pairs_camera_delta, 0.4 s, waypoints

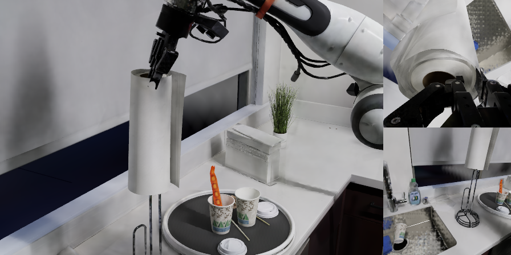R -86 -100 1045, -37 90 23, 27 34 -90, 17. Camera 886, 0 -94 -34

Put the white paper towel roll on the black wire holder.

position x=+5 y=+14 z=+5 rotation rx=+1.3 ry=+0.3 rz=+0.7 grip=-17
